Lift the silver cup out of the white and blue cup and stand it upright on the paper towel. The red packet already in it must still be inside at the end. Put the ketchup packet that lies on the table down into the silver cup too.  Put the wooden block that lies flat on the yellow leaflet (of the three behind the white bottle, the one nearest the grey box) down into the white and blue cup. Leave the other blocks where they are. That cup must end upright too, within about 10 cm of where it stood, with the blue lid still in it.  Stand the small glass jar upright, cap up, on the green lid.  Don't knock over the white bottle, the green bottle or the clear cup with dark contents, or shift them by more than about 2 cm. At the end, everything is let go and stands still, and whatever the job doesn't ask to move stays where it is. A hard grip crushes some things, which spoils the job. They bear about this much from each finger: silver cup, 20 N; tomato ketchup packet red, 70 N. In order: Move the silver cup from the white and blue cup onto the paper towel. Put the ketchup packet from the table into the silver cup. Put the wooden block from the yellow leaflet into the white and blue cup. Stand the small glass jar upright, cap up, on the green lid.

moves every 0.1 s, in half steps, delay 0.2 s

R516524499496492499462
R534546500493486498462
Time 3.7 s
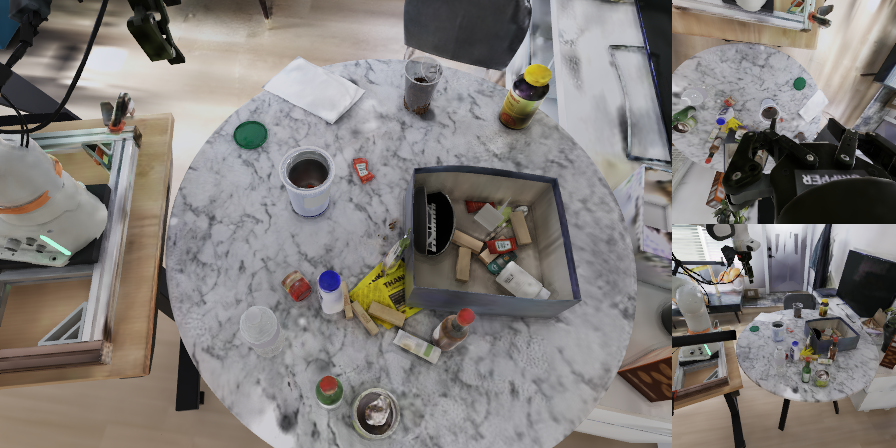C563 R446606375509596525486477596089e321546337

R560586499487474500465
R579616497482464501475
R595640497476458503484
R606652497474454504494
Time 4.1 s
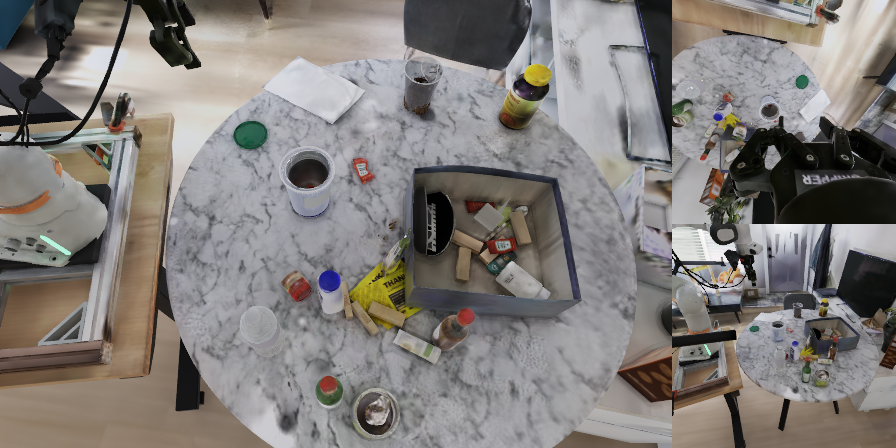C563 R449610375511596524482478596066e324544337

R610654498475452506500
R612654498475450507500
R610650498478452509500
R608646499480456508500
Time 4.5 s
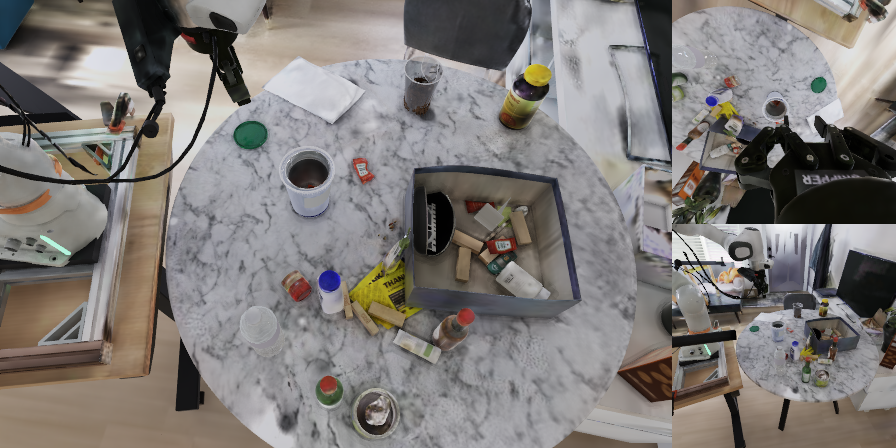C563 R463634375507599514460491591050e347533341

R600646499482462510500
R591646498484466509500
R575644498488472508500
R562640498489478505500
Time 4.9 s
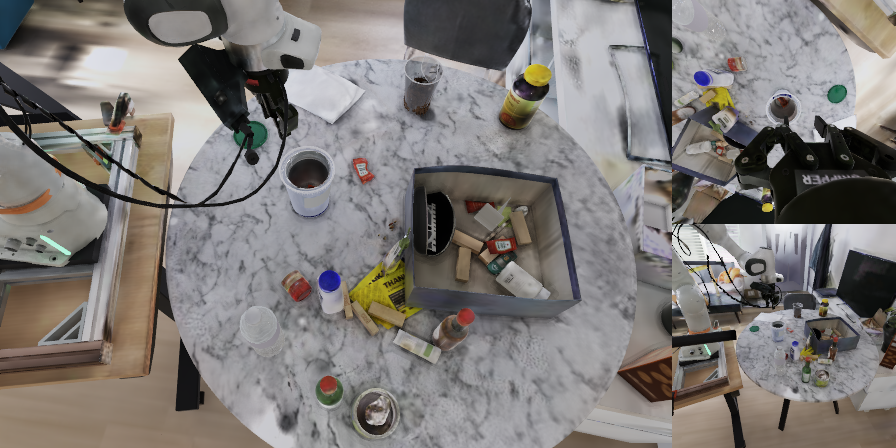C563 R476655375503600505443497582050e375529348

R543618497493484504500
R530596497494488502500
R524558497496492501500
R520528498498494501500
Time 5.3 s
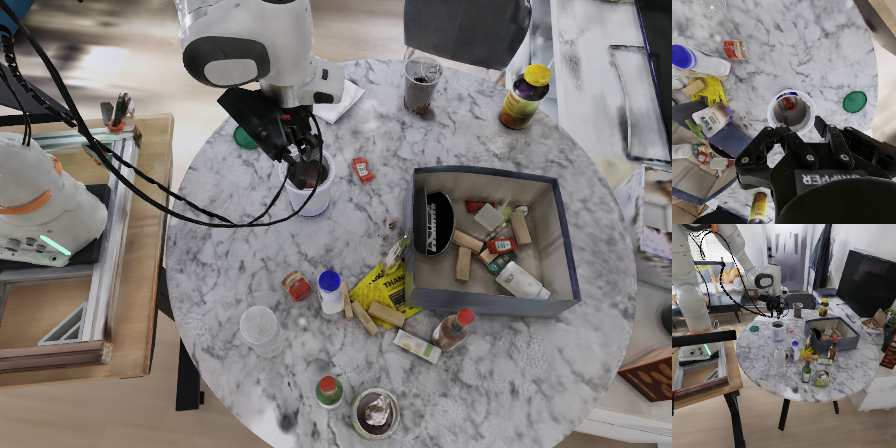C563 R482675375500600501436499576050e395533353

R518506497
R516498497
R513496496
R511498497
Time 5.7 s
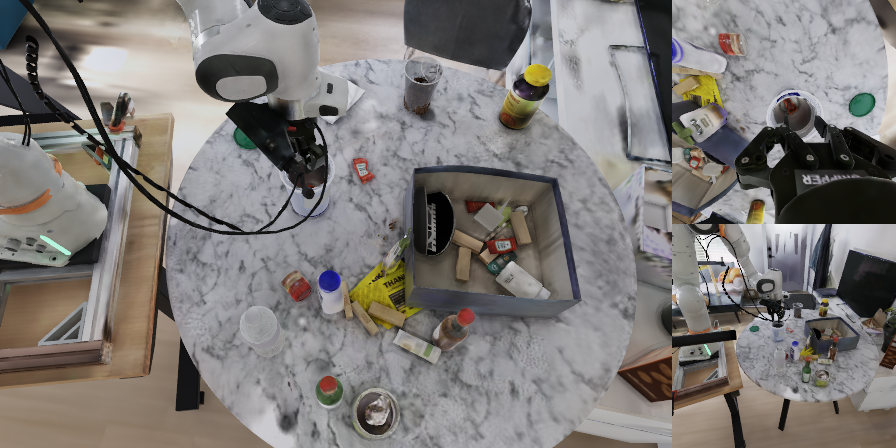C563 R483681375500600501435499576050e401535355

R507500496
R504502499
hold
hold
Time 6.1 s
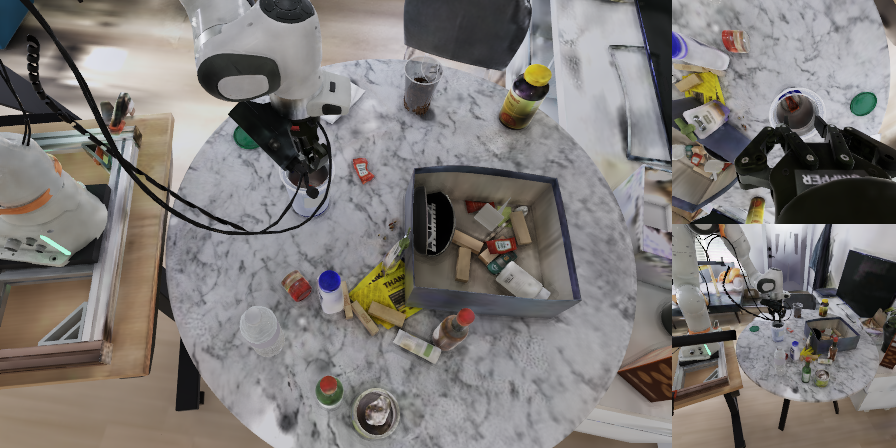C563 R485681375500600501434500575050e402535355

hold
hold
hold
hold
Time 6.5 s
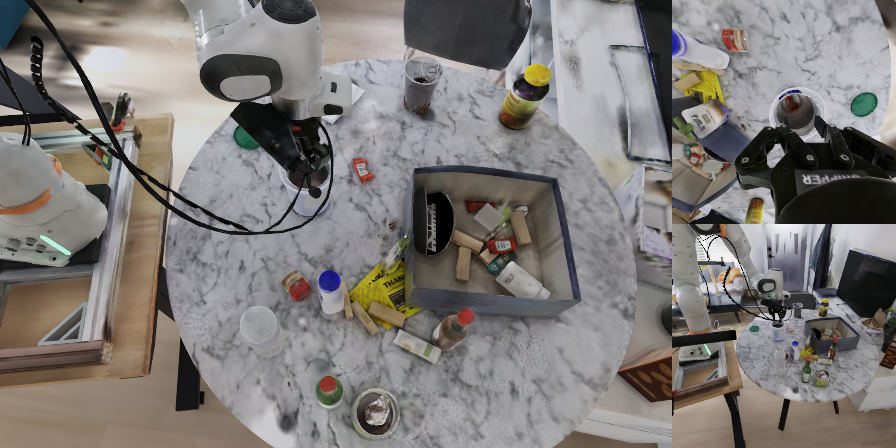C563 R485681375500600500433500574050e402536355

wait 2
R503510497
R507522496
R507540496
R506554498
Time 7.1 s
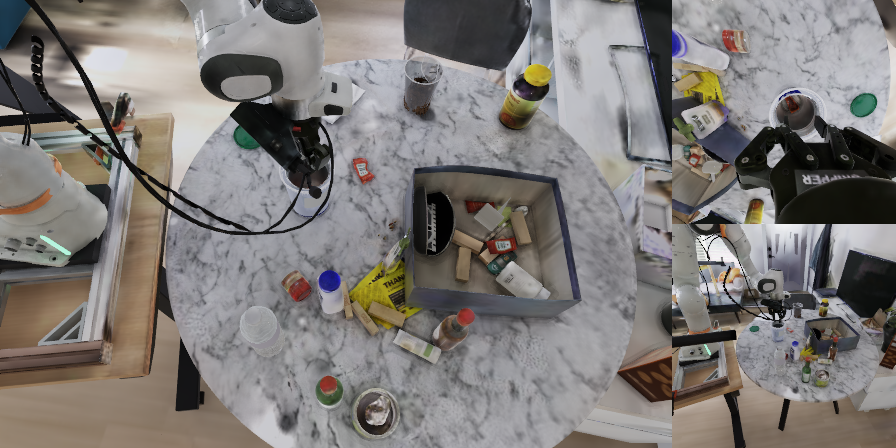C563 R485681375499600500433499574050e403536355

R508562500
R509562502
R511556503
R511548503
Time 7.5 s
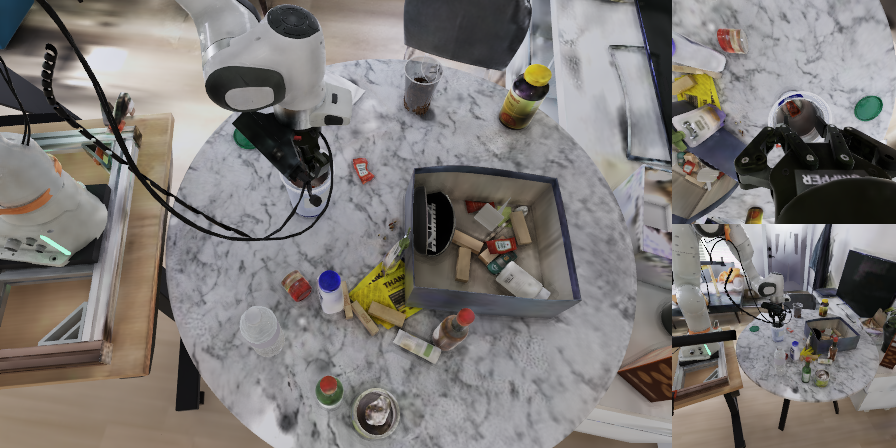C563 R484687374498600500433499574050e406538356

R512540505
R512534505
R510532505
R507536504
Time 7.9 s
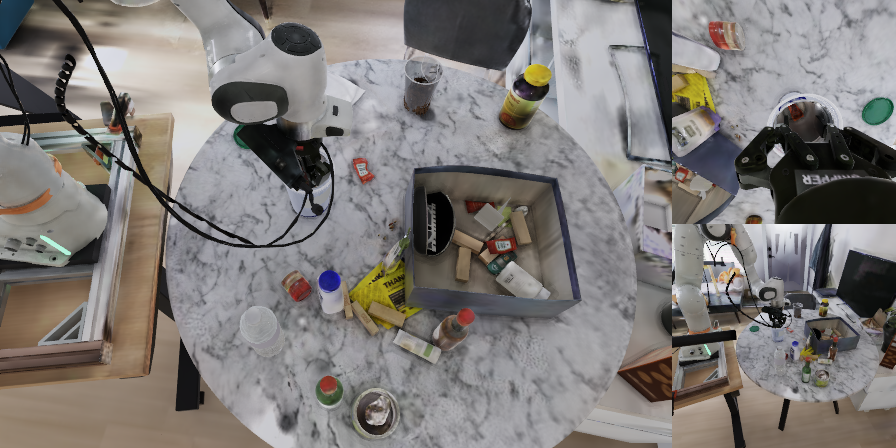C563 R485694374498600499433499574050e412541358

R503532503
R503526503
R501524504
R501522504
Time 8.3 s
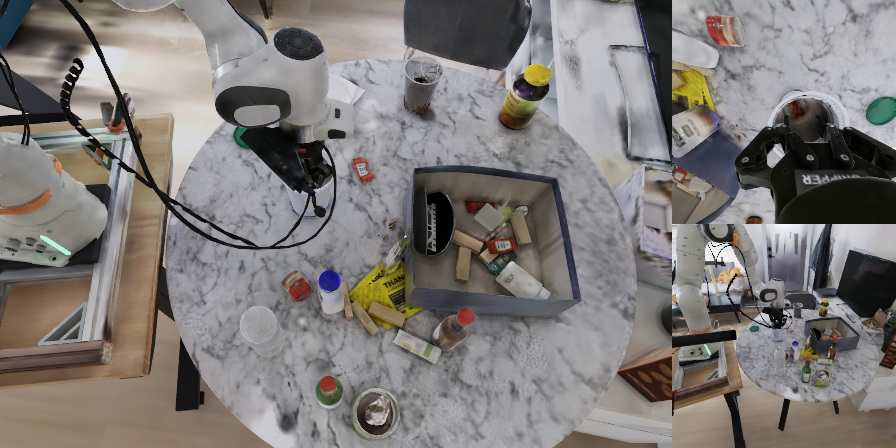C563 R486696374499600499433500574050e414542358

R501520504
R501520504
R501520504
R501520504
R499500502
R499482502
R490480501
R481480499
R484480509
R487482519
R499484517
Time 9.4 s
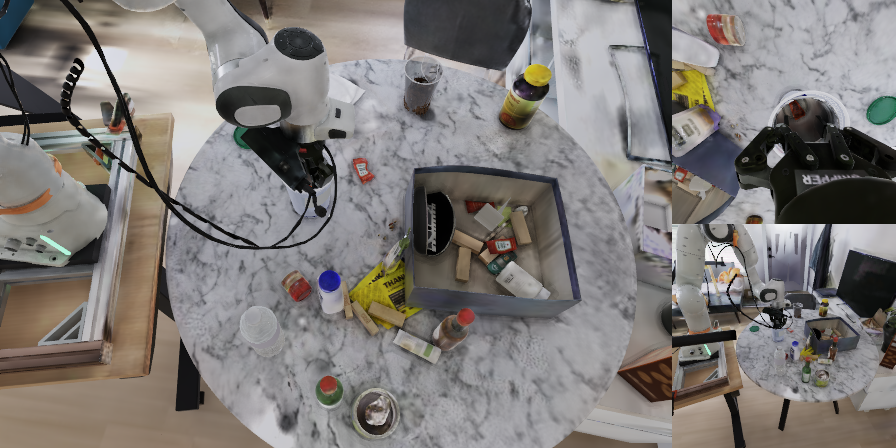C563 R486696374499600499433500574050e414542358

R510484514
R512486498
R512488486
R497492478
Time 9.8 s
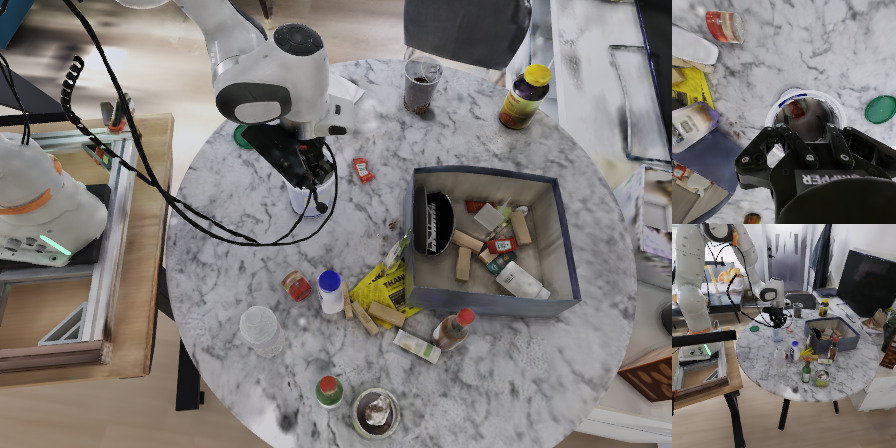C563 R487695375499600499432500574050e414542359

R484494475
R474494489
R466492504
R478482509
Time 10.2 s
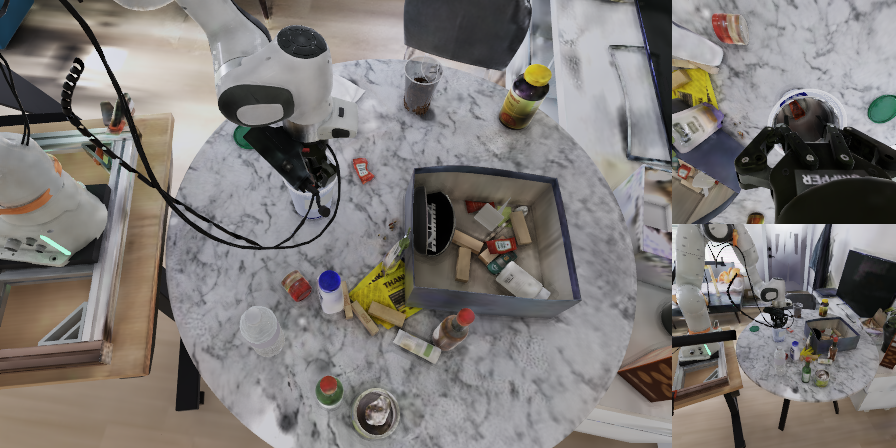C563 R488695373499600499433500574050e414542358

R491470511
R499454511
R498446509
R496454507
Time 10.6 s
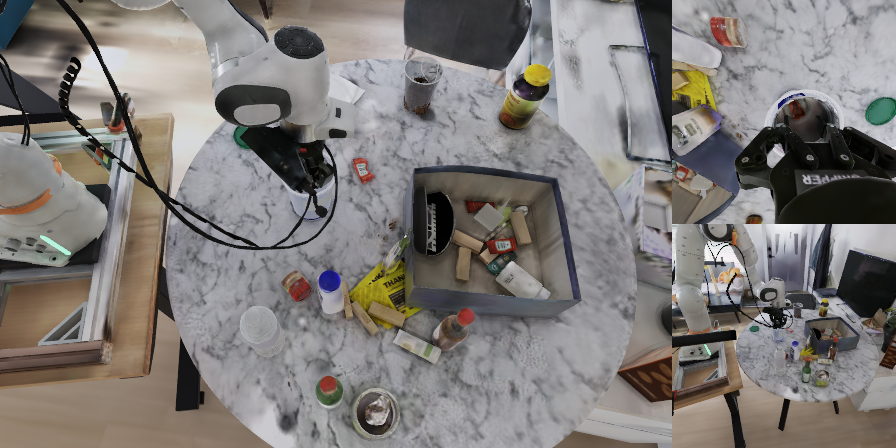C563 R486694373499600499433500574050e413542358

R495464506
R493478504
R491486505
R491490505
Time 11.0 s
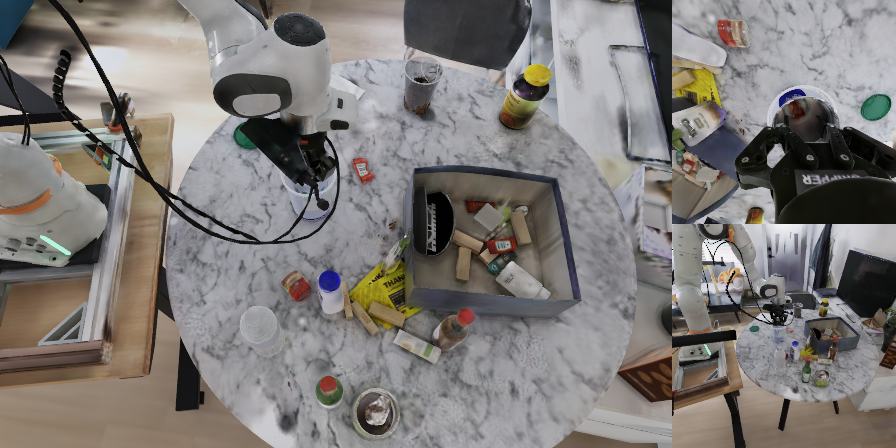C563 R487689374499600500433500574050e410540357

R491490505
R491490505
R491492505
R490494503
R492498502
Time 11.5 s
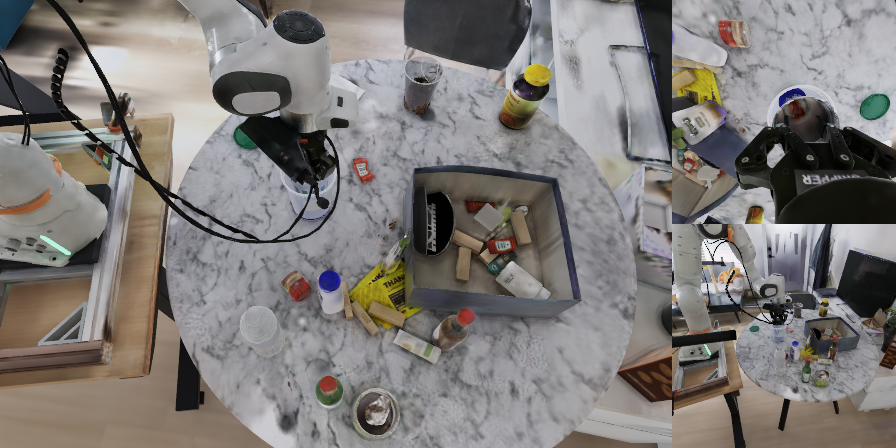C563 R487688374499600500433500574050e409539357

R496500501
hold
hold
hold
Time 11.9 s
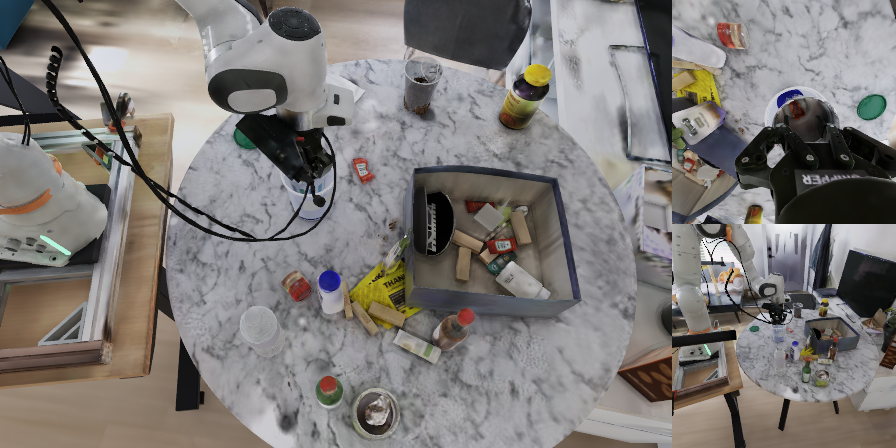C563 R486688374499600500433500574050e408538357

hold
hold
hold
hold
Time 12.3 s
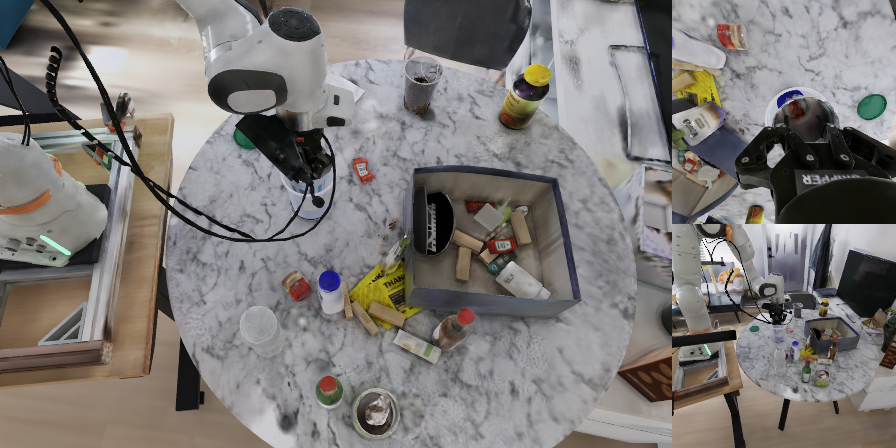C563 R486688374499600500433500574050e408538356

R502480501
R502458501
R502438499
R500422500
